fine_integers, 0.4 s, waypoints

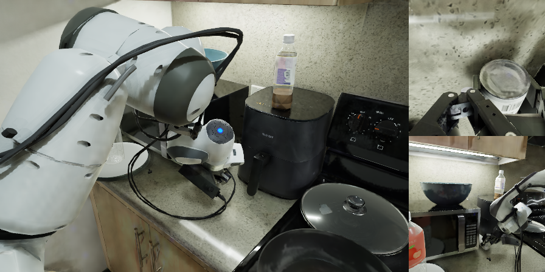R 648 153 29, 43 39 -82, -9 92 39, 54. Camera -13 -332 618, 70 54 -46, 61 -79 0
64787,15275,2928,-30,26292,5669,5417

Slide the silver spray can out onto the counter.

57501,10863,4221,-2586,26526,5177,1430
